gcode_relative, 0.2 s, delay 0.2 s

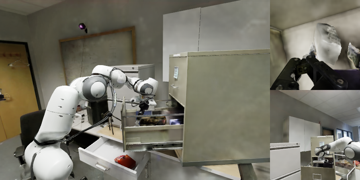R 609 -51 274, -22 29 -93, 94 33 -12, 65. Camera -180 -550 739, 82 53 -22, 54 -84 -4

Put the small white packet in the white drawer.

G91 G1 X-3.7 Y5.2 Z-15.9 A0.0 B0.0 C0.0 S64.5
